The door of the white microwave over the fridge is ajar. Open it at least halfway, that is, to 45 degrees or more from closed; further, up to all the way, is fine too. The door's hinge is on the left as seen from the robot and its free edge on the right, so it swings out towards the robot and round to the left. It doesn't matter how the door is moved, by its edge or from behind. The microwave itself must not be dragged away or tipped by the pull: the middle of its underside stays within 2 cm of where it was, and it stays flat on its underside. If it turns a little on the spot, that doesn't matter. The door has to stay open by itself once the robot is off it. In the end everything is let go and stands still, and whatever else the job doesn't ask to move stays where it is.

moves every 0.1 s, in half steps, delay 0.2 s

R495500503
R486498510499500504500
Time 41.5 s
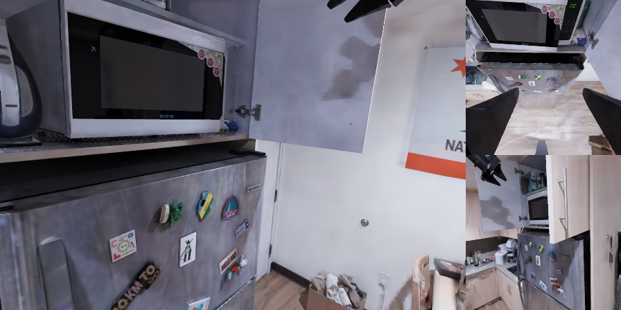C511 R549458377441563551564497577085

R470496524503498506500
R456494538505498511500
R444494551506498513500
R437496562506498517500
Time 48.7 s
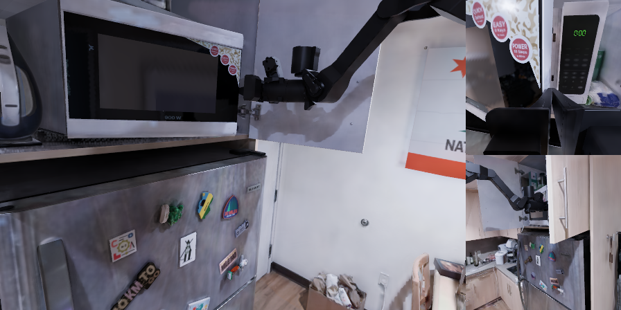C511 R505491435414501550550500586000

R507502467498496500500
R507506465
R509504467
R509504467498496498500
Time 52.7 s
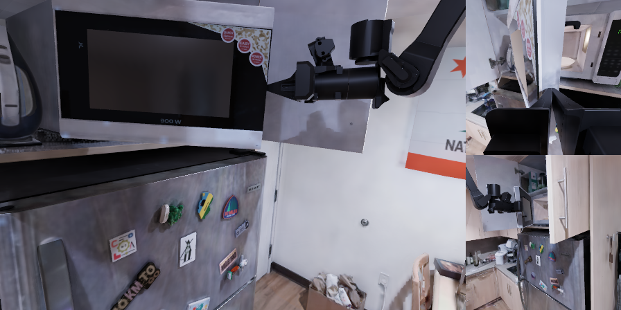C511 R519492385406506534534500594000

R500502488500496498500
R500500488
R500502488
R500502488
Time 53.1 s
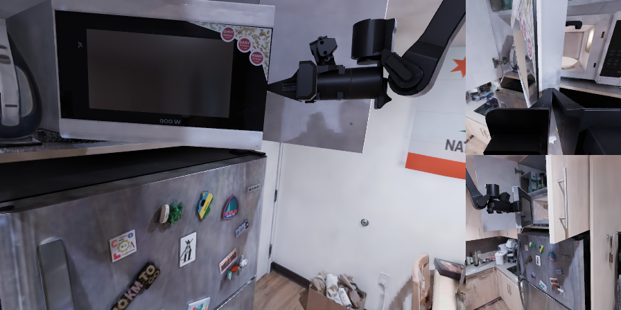C511 R519492383405507532532499595000

R500502488498498500500
R501500490
R500502488498496500500
R501500490
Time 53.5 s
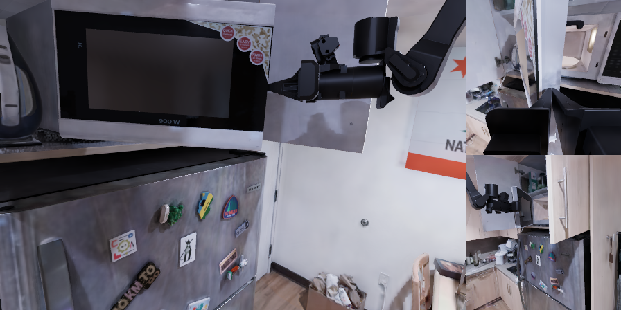C511 R519492381405507531531499595000

R501502492
hold
hold
hold
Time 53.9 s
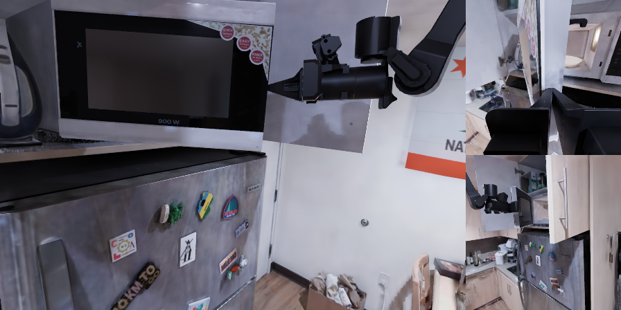C511 R519492379405507529529500596000

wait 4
R510502499502502498500
R520506501502504498500
R526490502500506498540
R528472500498506498540
R540450500497508492540
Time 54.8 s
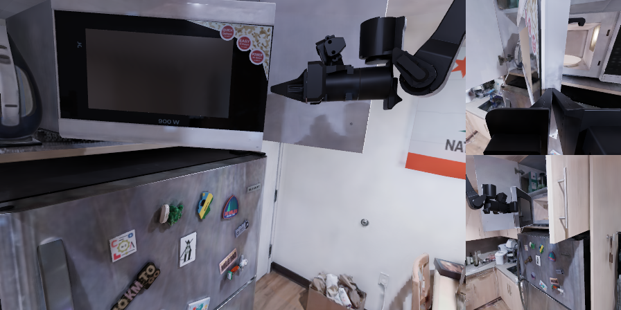C511 R522492379405508531531499595008

R551440499496508487540
R550438501496508487539
R542444500496506487526
R522470499497504494505
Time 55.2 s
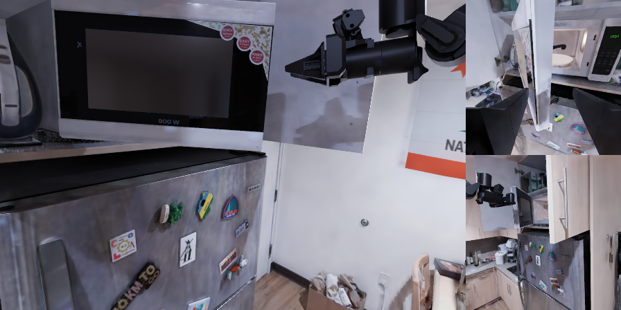C511 R531481379408515536537499593080

R506490499
hold
hold
hold
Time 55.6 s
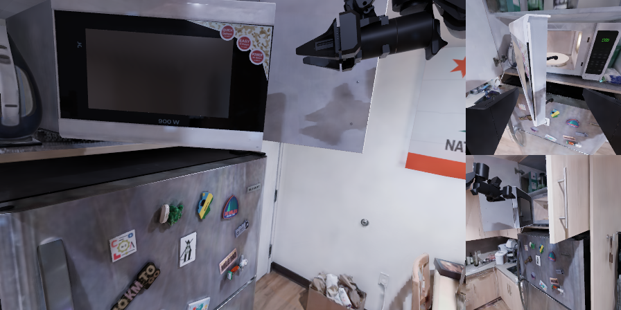C511 R534477379409518537538499593086

hold
hold
hold
hold
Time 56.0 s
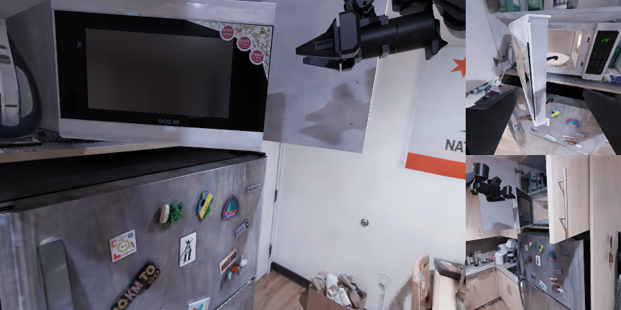C511 R534477379409518537538499593086

hold
hold
hold
hold
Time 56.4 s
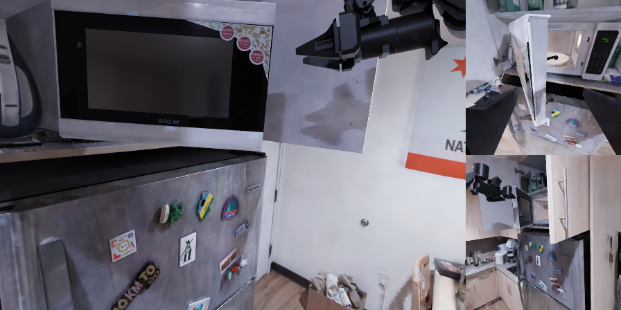C511 R534477379409518537538499593086

hold
hold
hold
hold
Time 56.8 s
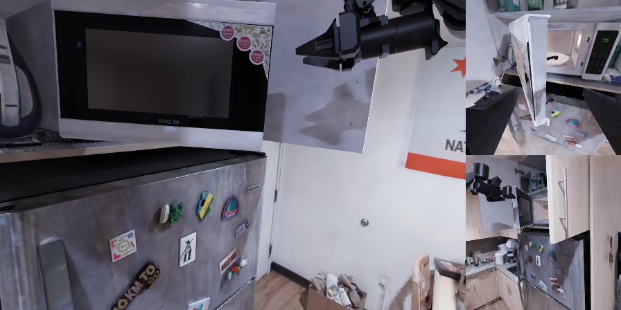C511 R534477379409518537538499593086

done
